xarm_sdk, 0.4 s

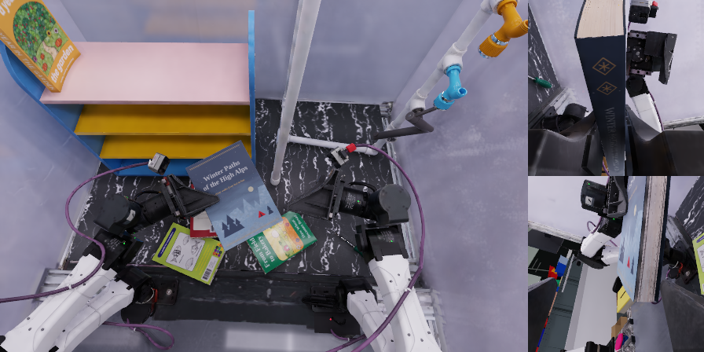R 173 -106 355, 19 98 5, 35 -2 -94, 96. L 191 71 323, 50 -86 8, -22 -4 97, 17. Camera -28 -41 903, 44 0 -90, 4 -100 2
right.set_servo_cartesian([173.3, -106.4, 354.5, -87.1, -20.6, -11.9])
right.set_gripper_position(824)
left.set_servo_cartesian([191.0, 71.3, 323.4, 85.2, -12.0, 30.9])
left.set_gripper_position(144)

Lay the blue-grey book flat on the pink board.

right.set_servo_cartesian([165.9, -108.6, 364.9, -89.7, -14.2, -6.0])
right.set_gripper_position(825)
left.set_servo_cartesian([178.9, 109.6, 385.3, 85.8, -9.0, 42.6])
left.set_gripper_position(0)
